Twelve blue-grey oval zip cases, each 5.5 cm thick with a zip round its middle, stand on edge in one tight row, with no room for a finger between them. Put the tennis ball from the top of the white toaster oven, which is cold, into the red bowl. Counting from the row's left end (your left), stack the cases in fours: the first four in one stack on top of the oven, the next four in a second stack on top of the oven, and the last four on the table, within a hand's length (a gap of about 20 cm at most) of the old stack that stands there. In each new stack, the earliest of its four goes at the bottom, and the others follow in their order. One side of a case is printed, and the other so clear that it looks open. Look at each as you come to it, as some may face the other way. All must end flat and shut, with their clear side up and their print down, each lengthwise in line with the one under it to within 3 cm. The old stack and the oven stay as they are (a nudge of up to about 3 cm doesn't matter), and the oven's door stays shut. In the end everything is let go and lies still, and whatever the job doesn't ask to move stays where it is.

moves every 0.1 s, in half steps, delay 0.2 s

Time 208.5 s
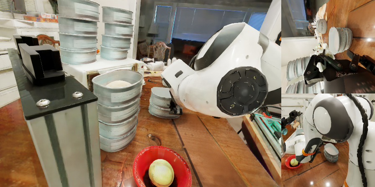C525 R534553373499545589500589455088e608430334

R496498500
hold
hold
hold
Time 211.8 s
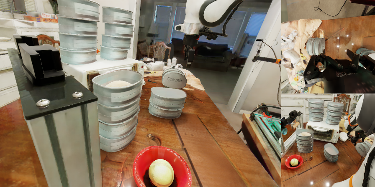C525 R572540445515597518489520403088e634421356

R526538605483502513500
R526538601486502511500
R519532581492500508500
R515532571492500506500
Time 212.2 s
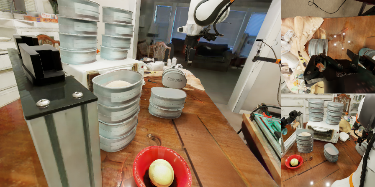C525 R576543458508599508487509401088e631424363

R512528559492500506500
R512526553492502504500
R514524549494502502500
R514522543494502502500
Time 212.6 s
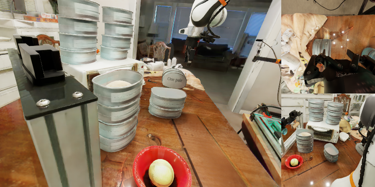C525 R578546466503600504487505401088e629427369

R511522536494500502500
R511520532494500500500
R511520530494502500500
R509520528
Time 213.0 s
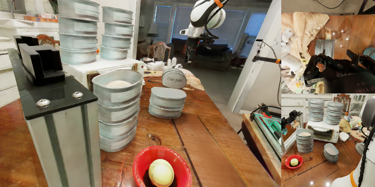C525 R580547470500600502487502401088e628429372

R509520526494502500500
R507518522
R505516516
R503516514
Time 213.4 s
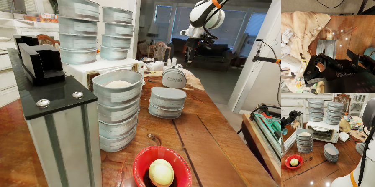C525 R581548472499600500487500401088e628430374

R502514510
R502514510
R504514510
R504514510
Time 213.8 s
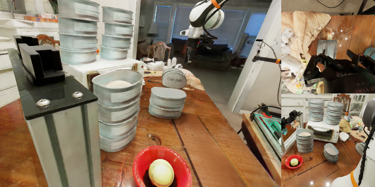C525 R581548473499600500487500401088e628431375

R502510508
R502506504
hold
hold
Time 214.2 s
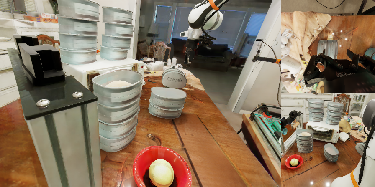C525 R582550474500600499487499401088e627432376

R500496498
R500496498
R500496496
R500498496
R500498496
R500498496
R500498496
R500498496
R518522495
R534546495
R540556496
R550572500504502502500
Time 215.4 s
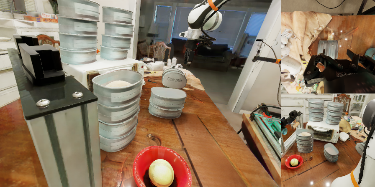C525 R583551473501600498486498401088e627432377

R554582506
R546576506506498502500
R532584507504496502500
R516590509506496502500
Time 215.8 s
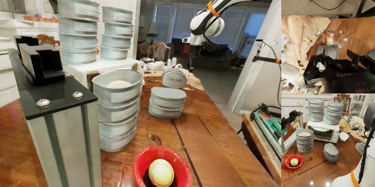C525 R590560472501600497483497401088e627433379

R504582510506494502500
R500572510506494502500
R469548515506494502500
R441528522506494502500
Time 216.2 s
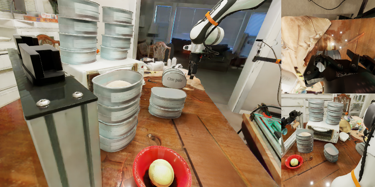C525 R592571472501600497483497402088e625436382

R429514525506496502500
R413510530506498502500
R407512530
R415514527
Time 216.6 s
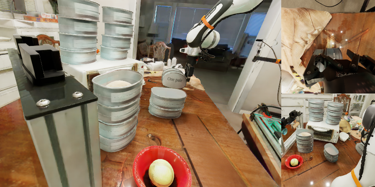C525 R584573473500600499485499401088e622439384

R413516526
R411516528
R419516527
R451490520
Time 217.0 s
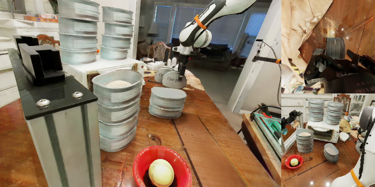C525 R571572475499600499485499401088e618443385

R484464511
R508462508
R518468507
R520480505500500496460
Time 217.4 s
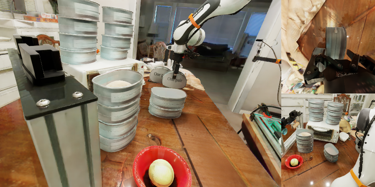C525 R564570476498600499485499401088e616445386

R520492503500498494460
R518500503502498494460
R516502503502498494460
R514502505502498496460
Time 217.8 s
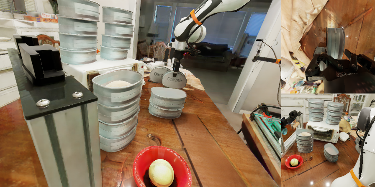C525 R565567476498600498484498401066e617444385

R514502505502498496460
R514502505502498496460
R512502502502498496460
R508502500
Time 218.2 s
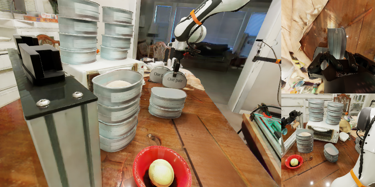C525 R566567476499600499485499401056e617444385

R504502498
R502502496
R502502496
R493472466
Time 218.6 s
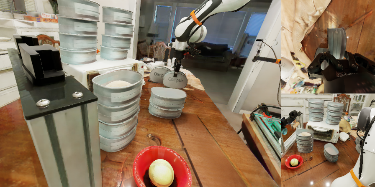C525 R566567477500600499485499401056e617443384

R487442435
R480430413508498494490
R474422403516496491490
R476426405520494489490
R476438405526496489490
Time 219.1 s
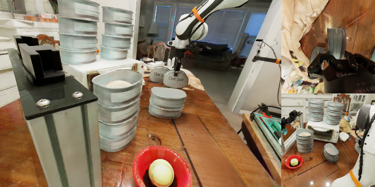C525 R565561469504600502487502401056e618438378

R478448411528498491490
R479456419528500495490
R482468441522500499490
R484472453518500501490
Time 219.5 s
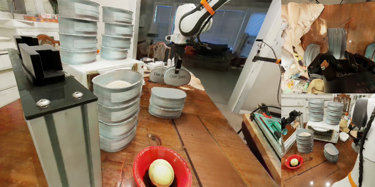C525 R561554455513598514490516402056e620430367

R485476463518500503490
R485476469516498503490
R481478471514498503490
R481480475512498504490
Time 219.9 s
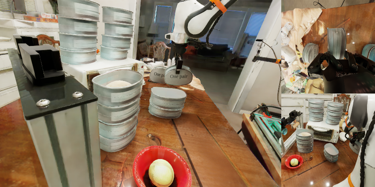C525 R560551448516596522491524403056e622427361

R481482481512500504490
R483482485510500504490
R483484485510500504490
R483484487508498504490
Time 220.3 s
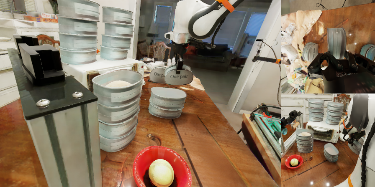C525 R559550444517595527492528404056e624425358

R483484487508498504490
R484484493506500506490
R486486497504500506490
R488488502504500506490
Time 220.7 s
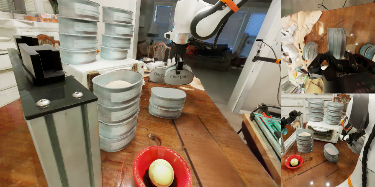C525 R558549441517594530493531405056e624425357

R488488504504500506490
R488490504504500506490
R486490503502500506490
R488492502
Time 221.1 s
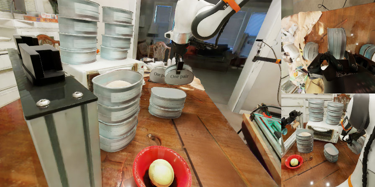C525 R558548441517594530493532406056e625424357

R492494502
R494498502
hold
hold
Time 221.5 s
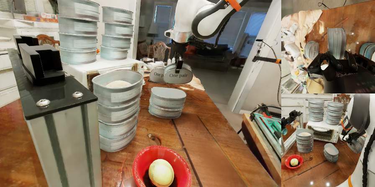C525 R557547442515594531492533406056e625424356

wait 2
R491494472508498496490
R480486445518496495490
R475480425526494493490
R474474409528494493490
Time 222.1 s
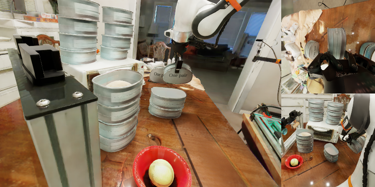C525 R555547440515593534493535407056e626424355

R480468407530494493490
R486466413530494491490
R487466415532494493490
R485466417534494493490
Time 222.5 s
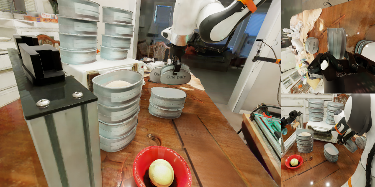C525 R549545426515587547498548412056e627422350

R485468421534494495490
R483468421540494498490
R481468423546496498490
R479470423550496500490
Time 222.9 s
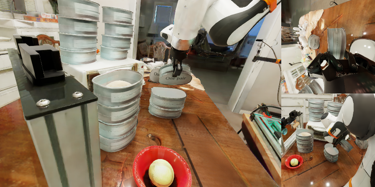C525 R545542412513578561502561421056e629421345

R475472423552494504490
R471476425554492506490
R467482427554492508490
R465492426554492510490
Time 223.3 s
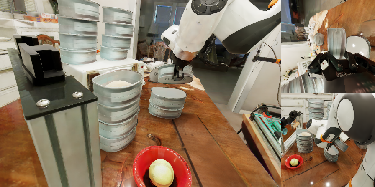C525 R542539399509563578503578437056e627421340

R461500426554490512490
R468524451540494510490
R473542477526496505490
R478544501514500501490
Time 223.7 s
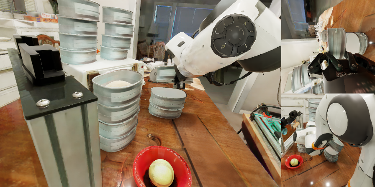C525 R539540386501544590500590456056e621424336

R477534513510502500490
R479518513508502500490
R479506513508502500490
R482502511506502500532
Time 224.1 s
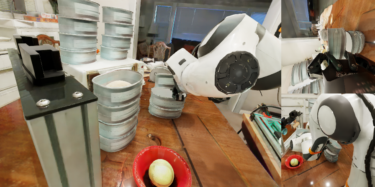C525 R538546385500540591500591460056e614427335

R484500509506502498532
R484500509506502498532
R484500509506502498524
R484498509506502498515
